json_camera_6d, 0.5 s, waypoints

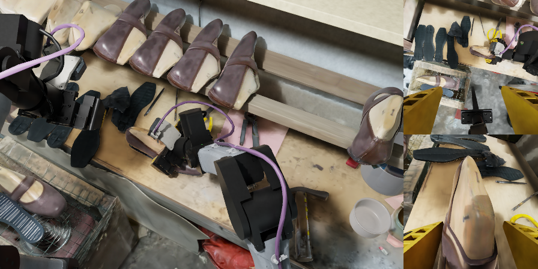R -104 34 946, -60 -2 80, 48 -81 35, 93. L -256 -42 657, 13 17 98, 97 18 -16, 93. Camera 814, 1 -60 -80
{"right": {"position": [-0.104, 0.034, 0.946], "rotation": [-0.636, -0.592, -0.496, 0.479, -0.806, 0.347], "gripper": 0.093}, "left": {"position": [-0.256, -0.042, 0.657], "rotation": [0.206, -0.968, 0.142, 0.970, 0.182, -0.163], "gripper": 0.093}}

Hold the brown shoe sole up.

{"right": {"position": [-0.102, 0.042, 0.950], "rotation": [-0.654, -0.603, -0.457, 0.488, -0.798, 0.354], "gripper": 0.093}, "left": {"position": [-0.256, -0.042, 0.656], "rotation": [0.206, -0.968, 0.142, 0.970, 0.182, -0.163], "gripper": 0.093}}
